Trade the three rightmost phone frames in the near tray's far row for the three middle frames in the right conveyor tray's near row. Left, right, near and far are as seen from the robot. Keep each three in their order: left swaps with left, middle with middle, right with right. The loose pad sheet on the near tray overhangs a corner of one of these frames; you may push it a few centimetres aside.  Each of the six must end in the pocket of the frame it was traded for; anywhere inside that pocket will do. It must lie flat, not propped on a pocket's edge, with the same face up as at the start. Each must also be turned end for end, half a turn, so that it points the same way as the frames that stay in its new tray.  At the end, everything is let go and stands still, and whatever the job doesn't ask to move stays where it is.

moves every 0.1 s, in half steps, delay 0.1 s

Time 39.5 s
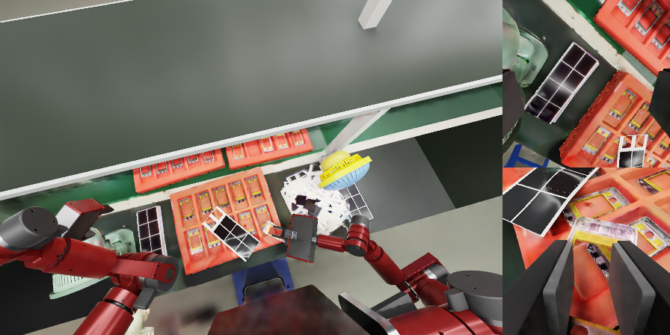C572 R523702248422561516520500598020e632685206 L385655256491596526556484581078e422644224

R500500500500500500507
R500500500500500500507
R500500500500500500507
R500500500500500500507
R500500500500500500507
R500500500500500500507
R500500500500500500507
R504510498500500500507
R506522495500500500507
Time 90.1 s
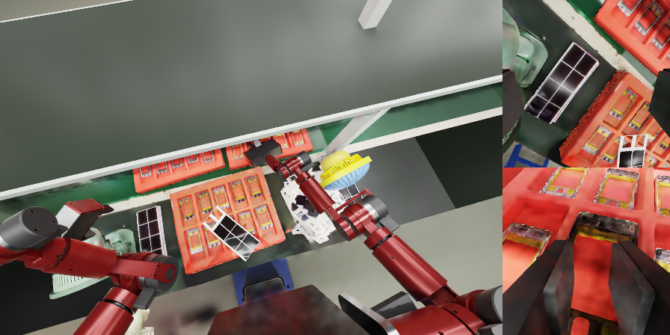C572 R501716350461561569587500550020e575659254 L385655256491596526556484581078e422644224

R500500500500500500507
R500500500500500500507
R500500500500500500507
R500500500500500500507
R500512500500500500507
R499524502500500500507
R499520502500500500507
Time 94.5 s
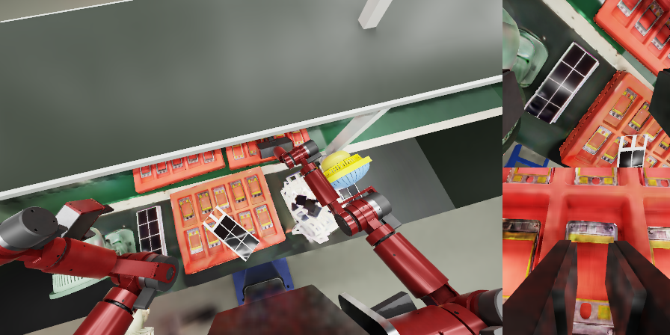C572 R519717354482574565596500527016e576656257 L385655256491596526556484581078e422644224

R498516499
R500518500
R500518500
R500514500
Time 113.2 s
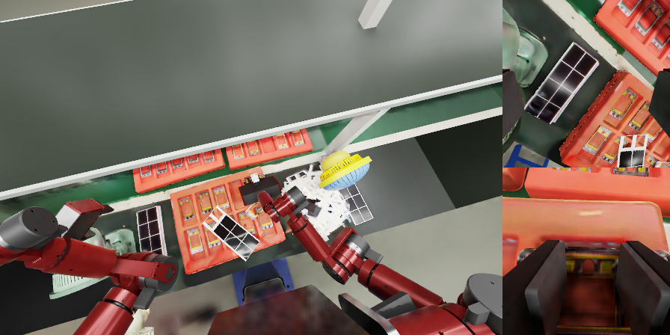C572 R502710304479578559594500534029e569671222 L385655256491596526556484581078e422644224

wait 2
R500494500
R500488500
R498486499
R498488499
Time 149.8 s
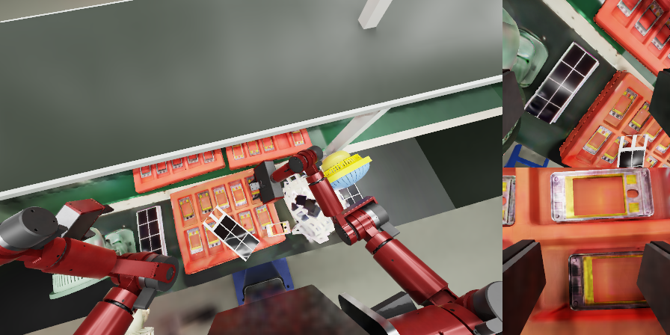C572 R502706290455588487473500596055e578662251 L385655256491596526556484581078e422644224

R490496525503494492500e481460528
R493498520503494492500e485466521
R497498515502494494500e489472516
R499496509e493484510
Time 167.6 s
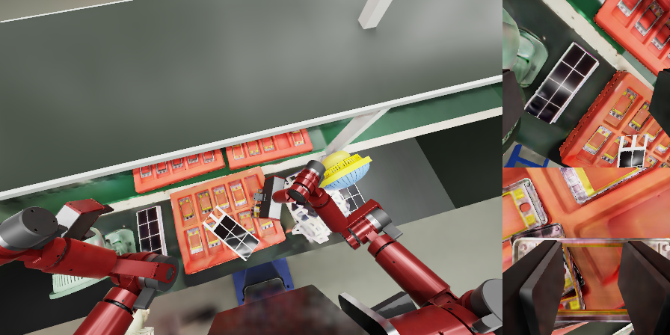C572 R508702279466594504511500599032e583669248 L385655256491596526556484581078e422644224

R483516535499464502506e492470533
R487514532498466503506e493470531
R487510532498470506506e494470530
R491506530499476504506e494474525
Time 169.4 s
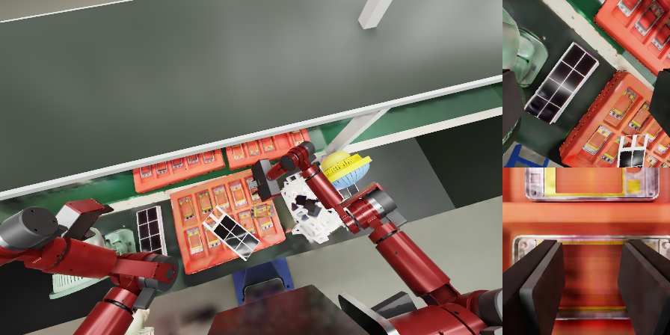C572 R502712292461591487469500595031e580659258 L385655256491596526556484581078e422644224

R498510499500500500506
R498512499500500500506e492504487
R501506498500498500496e491504489
R498500496
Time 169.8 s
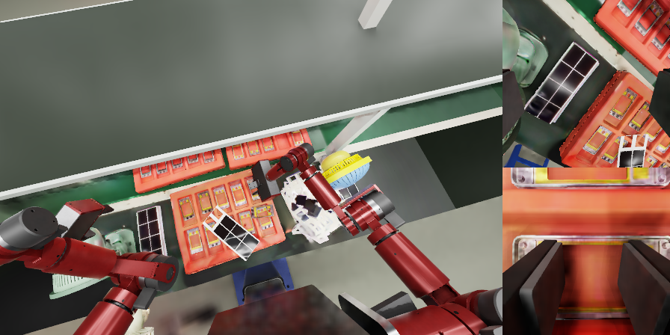C572 R502714292462592488469500595031e579659257 L385655256491596526556484581078e422644224

hold
hold
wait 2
R500494500
R500488500
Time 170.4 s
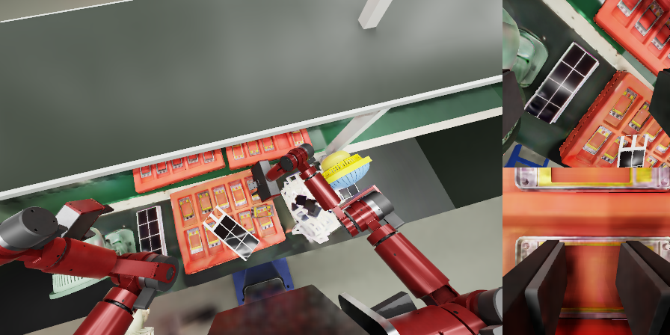C572 R502714292462591487468500595029e579659257 L385655256491596526556484581078e422644224

R500482500
R500476500
R499474502500502500509
R500472503500502500509
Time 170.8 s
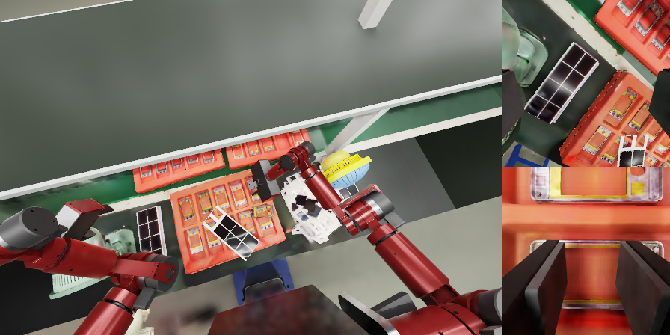C572 R502710291462591487468500595032e579659257 L385655256491596526556484581078e422644224

R500472503
R499484502
R499496502e491500491
Re491502491
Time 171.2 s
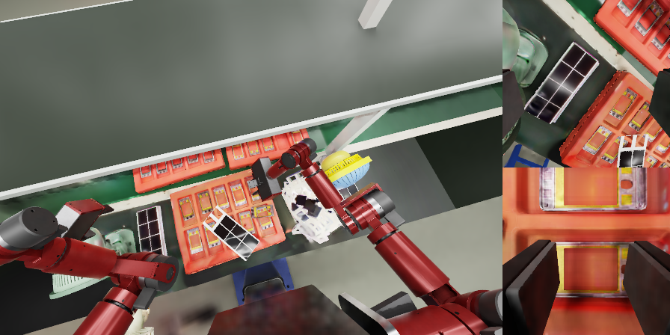C572 R502706292462592487469500595038e579657258 L385655256491596526556484581078e422644224

R498498496
hold
hold
R498500499e502504497
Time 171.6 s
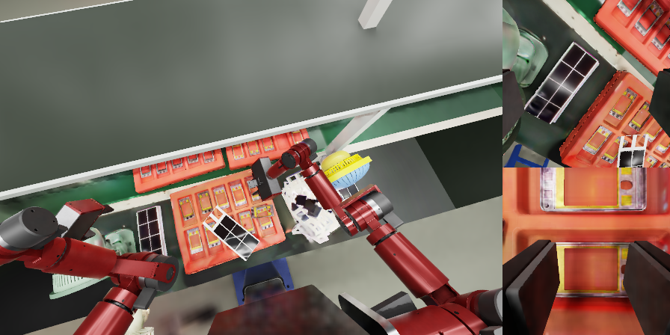C572 R502706292462591487469500595038e578658257 L385655256491596526556484581078e422644224

R499500492499504504500e508516489
R499500480499508509500e517534475
R502502470499512512500e524546466
R506500463497516515500e529552455
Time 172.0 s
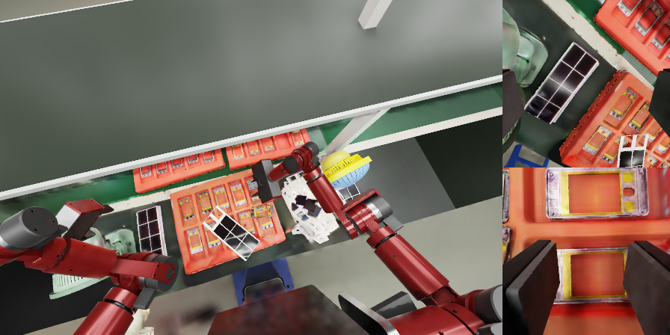C572 R502705289457590489473499596038e580662254 L385655256491596526556484581078e422644224

R513500458497518515500e532554447
R516496453497518515500e534552441
R521494449497518515500e536550438
R525490449495518514500e536544438
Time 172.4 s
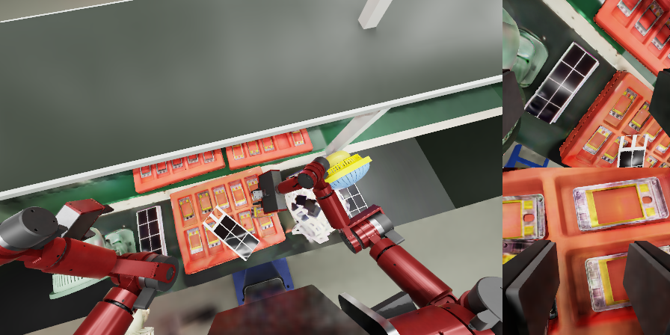C572 R504703280445583494487498599038e587673242 L385655256491596526556484581078e422644224

R526490452496516512500e531536441
R523490460499514509500e527528448
R520492468498510506500e520518460
R514494480498506503500e514510476
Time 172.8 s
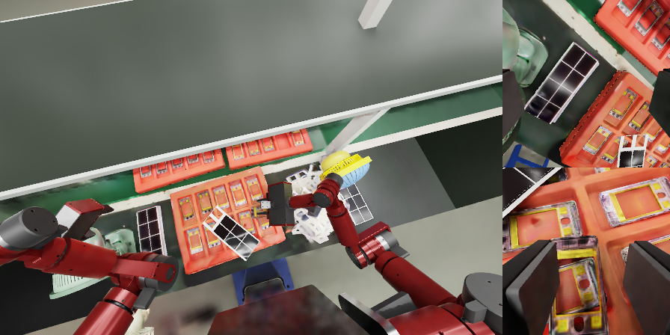C572 R509701271438578500499499600038e593680231 L385655256491596526556484581078e422644224

R506498492e504504491
hold
hold
hold
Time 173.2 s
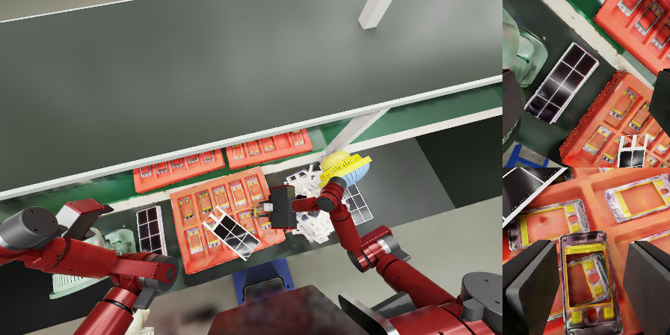C572 R510700269437578500500500600038e594681228 L385655256491596526556484581078e422644224

hold
R498512499500500500475
R498524499500500500475
R500528497500500500491
R500522497
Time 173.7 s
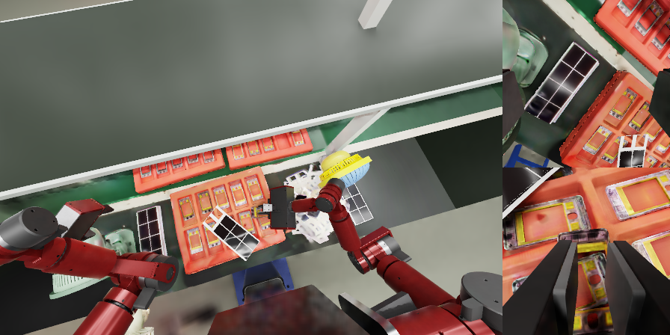C572 R510703269437578500500500600015e595682227 L385655256491596526556484581078e422644224

R501520498
R501522498
R501522498
R501518498
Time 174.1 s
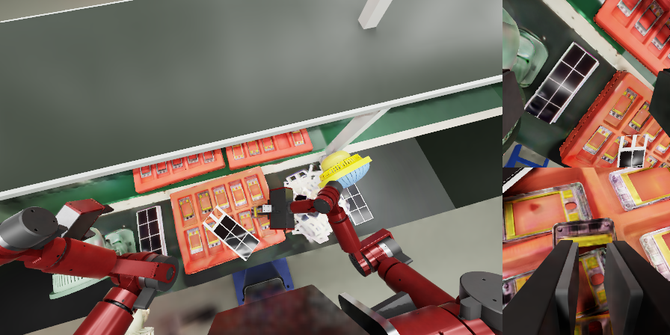C572 R510708269437578500501500600014e596683225 L385655256491596526556484581078e422644224

R501514498
R500510500
R500508500500500500504
R500506500
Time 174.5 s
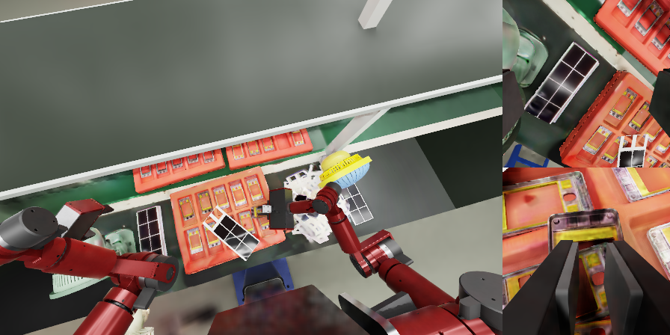C572 R510710269437578500501500600016e597683224 L385655256491596526556484581078e422644224

R501504498500500500511
R501502498500500500510
R502488501500500500508
R502476501500500500508
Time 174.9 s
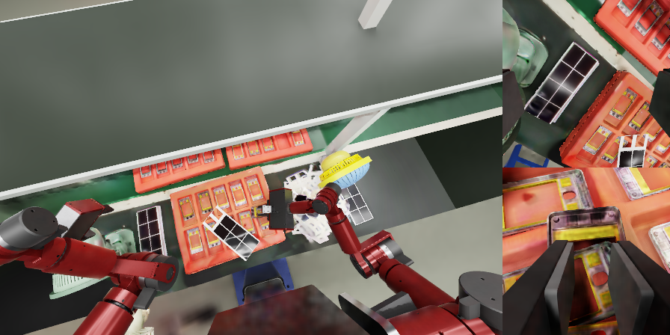C572 R510710268437578500501500600020e597683224 L385655256491596526556484581078e422644224

R499478502500500500508
R499478502500500500508
R499474502500500500508
R499482502502500501508
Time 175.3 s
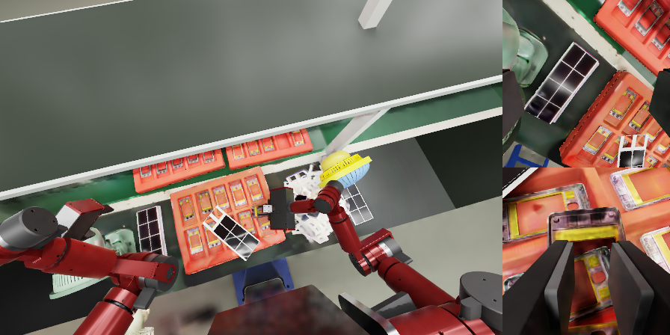C572 R510706268437578500500500600020e596683226 L385655256491596526556484581078e422644224

R499494502502500501508
R500500500500500500508
R500500500500500500508
R500500500500500500508
R500500510498504499508e498498503
R502502536498516496508e493496510
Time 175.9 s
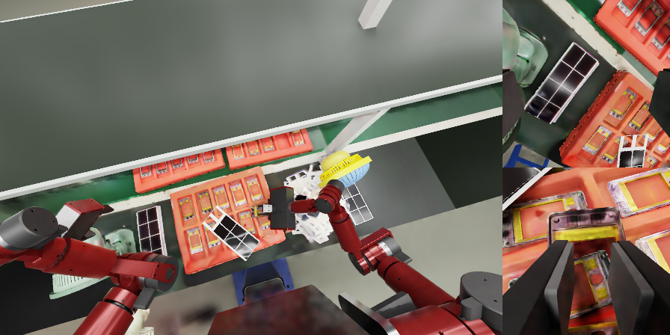C572 R510704269437578501501500600020e595682227 L385655256491596526556484581078e422644224

R505502569499530494508e487492518
R510502597499542494508e482486526
R518498617497552493508e477482533
R525492629497558493508e473476539
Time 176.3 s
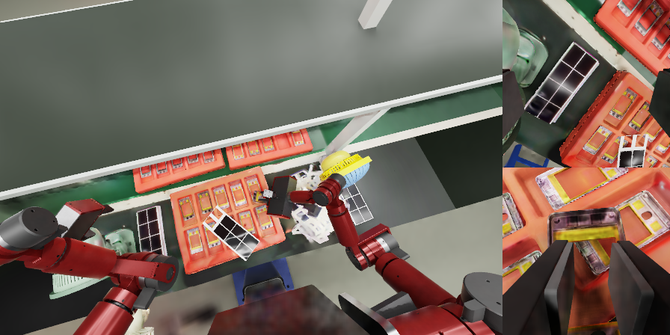C572 R512705287443581516529501596020e592680231 L385655256491596526556484581078e422644224

R529484633501562496508e471474541
R537480633501562498507e471470538
R538474627503560502507e471468538
R539468615505558503507e472468537
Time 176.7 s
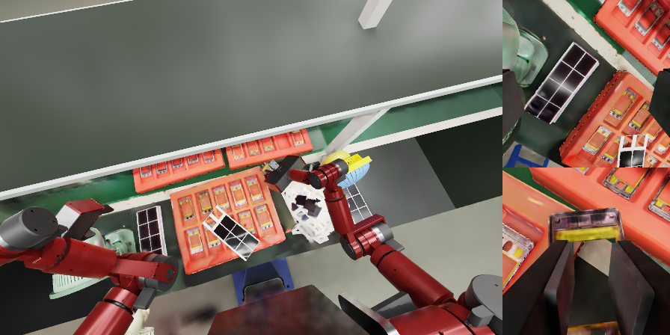C572 R520703316459582540570500571020e586674240 L385655256491596526556484581078e422644224

R538468600506552502507e474468533
R532468583508544503507e478470528
R527470565507534505507e481474523
R520476545505524503507e486480517
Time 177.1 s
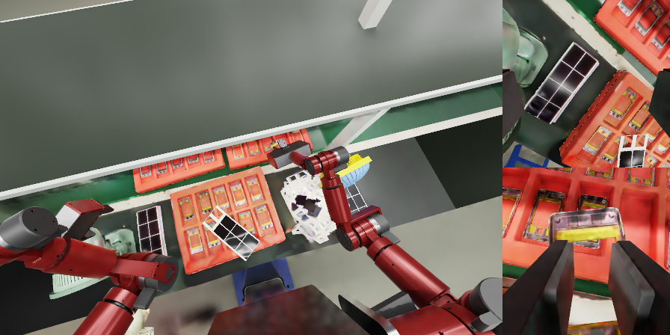C572 R529696337476579556592499539020e581668246 L385655256491596526556484581078e422644224

R509484526503514502507e490488510
R501494508502506501507e497494505
R500498500500502500507
R500500500500500500507
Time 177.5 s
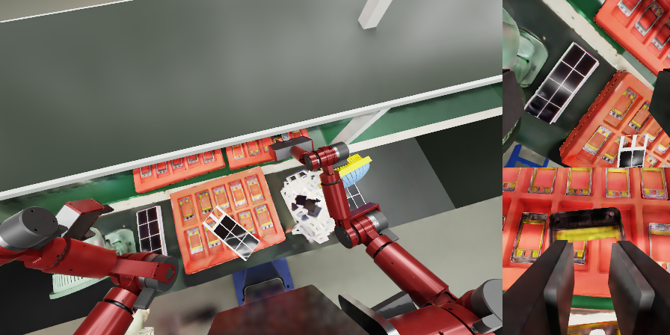C572 R531694342481578560595500530020e580666248 L385655256491596526556484581078e422644224

R500500503500500500507
R502500501500500500507
R500498500500500500507
R500500500500500500507
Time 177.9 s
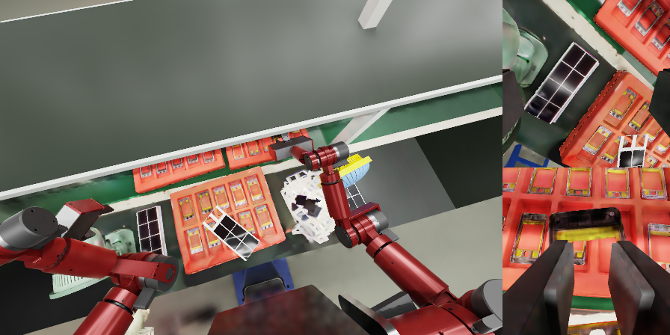C572 R531694342481578560595500530020e580665248 L385655256491596526556484581078e422644224

R500500500500500500507
R501506506500500500507e500498503
R506520523500506500507e502492511
R512536542498512499507e501484523
R517546553498514499507e501478530
R520554555500514500507e504474532
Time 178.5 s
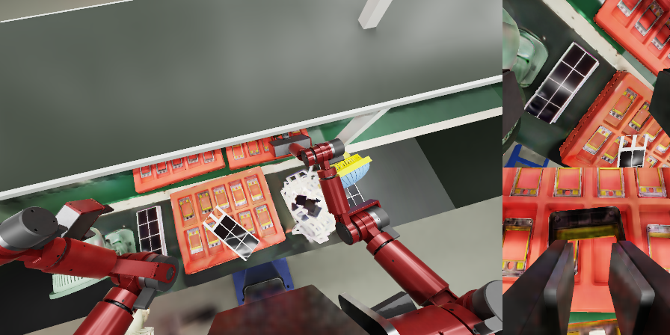C572 R532700348485578561597500524020e580663251 L385655256491596526556484581078e422644224

R521558554500514500507e503472534
R521556544500512500507e503470534
R517548531500508500507e502472528
R514536522498506499507e501476523
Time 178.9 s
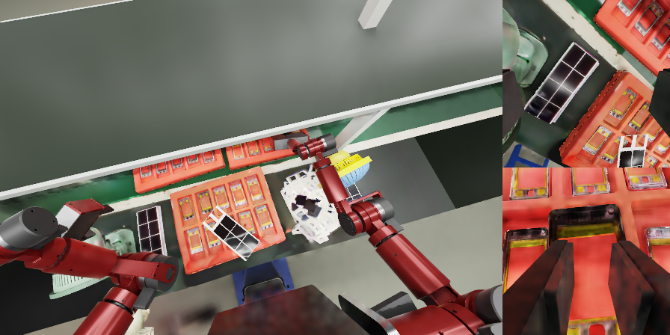C572 R537712359490578562599500515020e581658258 L385655256491596526556484581078e422644224

R506520512498504499507e501484516
R504506505500502500507e501494506
R502500501500500500507
R500500500500500500507
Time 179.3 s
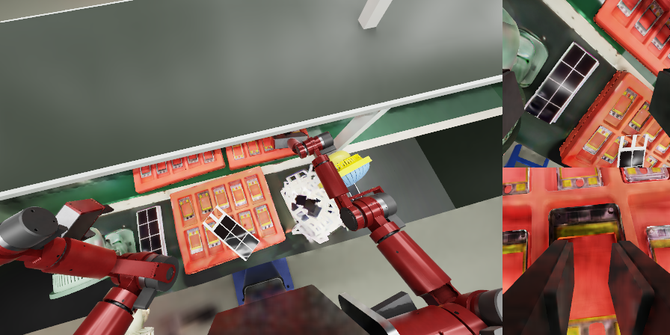C572 R538716361492578562599500513020e581655261 L385655256491596526556484581078e422644224

R500500500500500500507
R500500500500500500507
R499512502500500500507
R499524502500500500507
R500520500500500500507
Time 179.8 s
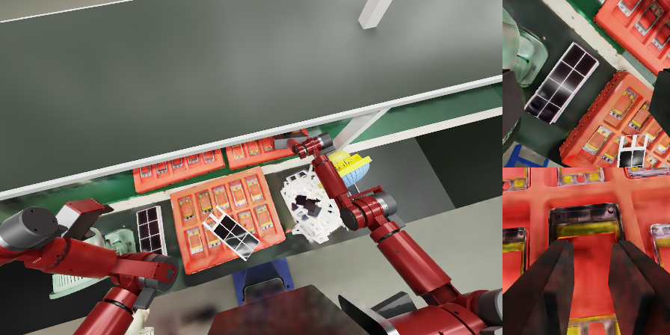C572 R538718361492578562599500513020e581654261 L385655256491596526556484581078e422644224

R500518500500500500507
R500520500500500500507
R502516501500500500507
R502512501500500500507
